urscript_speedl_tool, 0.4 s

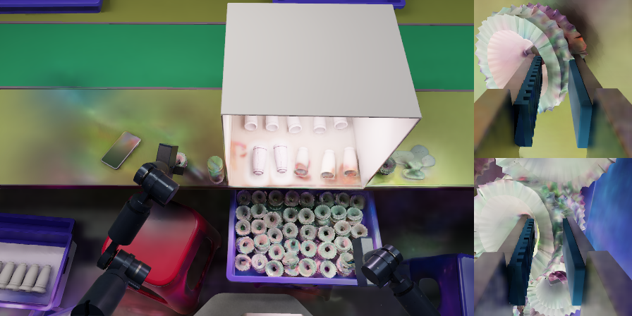R 414 1351 238, -11 99 7, 0 8 -100, 16. L -234 1111 542, 9 86 50, -21 50 -84, 15. Camera 1158, -1 89 46, 100 1 0

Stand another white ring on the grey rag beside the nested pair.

speedl(in_tool([0.000, 0.000, 0.000, 0.00, 0.00, -0.01]), a=5) # right
rq_move(255) # right
speedl(in_tool([-0.002, 0.001, 0.000, 0.00, 0.00, 0.02]), a=5) # left
rq_move(174) # left
